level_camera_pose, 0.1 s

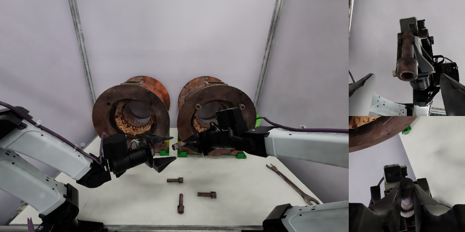R 51 298 470, -57 44 70, 25 90 -36, 13. L -14 303 436, 82 1 57, -14 -97 22, 73. Camera 500, 0 37 93, 100 0 0
R513575367443544570525590464013 L496576359582501557486403522073

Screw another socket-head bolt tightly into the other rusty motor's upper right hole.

R513575367443544570525590464000 L500572361584495554482404519074
